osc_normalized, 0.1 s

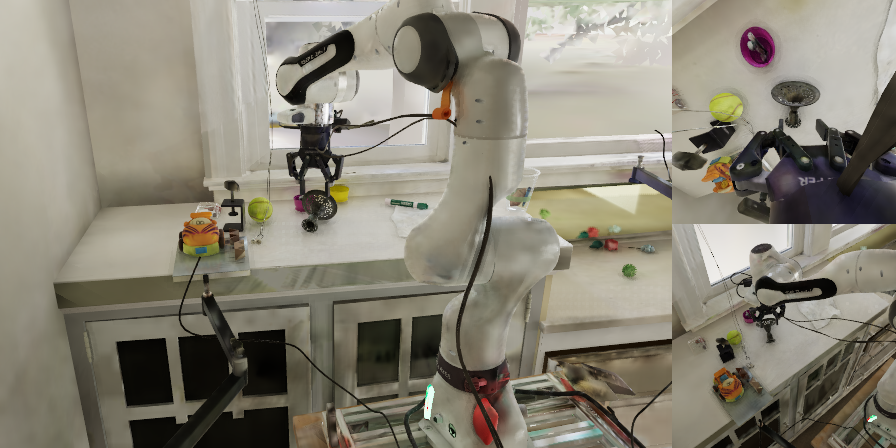R 525 169 95, -10 5 -99, -51 -86 0, 60. Camera -773 439 523, 91 -23 -36, -24 -97 0

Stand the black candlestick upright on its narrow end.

[-0.002, 0.007, -0.061, 0.000, -0.004, -0.001, -0.37]
